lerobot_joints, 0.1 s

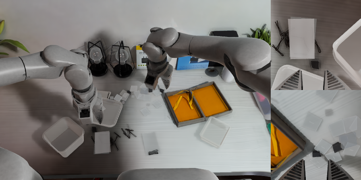R joints 7 -13 -115 -61 -12 8 65, 664 -83 67, 31 -16 -94, 45 89 0, 44. L joints -12 59 114 -110 21 -29 -65, 468 208 68, 11 0 -99, -10 100 -1, 43. Camera -94 39 891, 66 0 -75, -1 -100 -1
{"right_j1.pos": 6.9, "right_j2.pos": -12.5, "right_j3.pos": -114.6, "right_j4.pos": -61.5, "right_j5.pos": -11.8, "right_j6.pos": 7.5, "right_j7.pos": 64.6, "right_grip.pos": 36, "left_j1.pos": -12.4, "left_j2.pos": 59.2, "left_j3.pos": 113.9, "left_j4.pos": -110.1, "left_j5.pos": 21.4, "left_j6.pos": -29.0, "left_j7.pos": -64.9, "left_grip.pos": 35}

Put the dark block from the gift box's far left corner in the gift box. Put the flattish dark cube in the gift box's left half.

{"right_j1.pos": 6.9, "right_j2.pos": -12.5, "right_j3.pos": -114.7, "right_j4.pos": -61.5, "right_j5.pos": -11.6, "right_j6.pos": 7.5, "right_j7.pos": 64.5, "right_grip.pos": 37, "left_j1.pos": -12.3, "left_j2.pos": 59.3, "left_j3.pos": 114.0, "left_j4.pos": -110.4, "left_j5.pos": 21.3, "left_j6.pos": -29.0, "left_j7.pos": -65.1, "left_grip.pos": 35}
